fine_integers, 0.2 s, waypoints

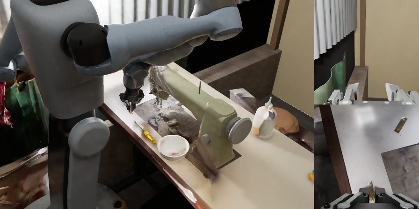R 234 3 43, 9 31 -95, 96 -28 0, 8. L 514 286 133, 98 7 -21, 7 -100 0, 42. Camera -339 -950 909, 48 64 -60, 80 -59 0
23352,324,4320,-23309,-17543,-3901,848,51359,28579,13327,-24044,-795,-19509,4173

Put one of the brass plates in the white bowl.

22902,-5165,6680,-23643,-17741,-3249,0,51366,28582,13340,-24029,-807,-19509,4208
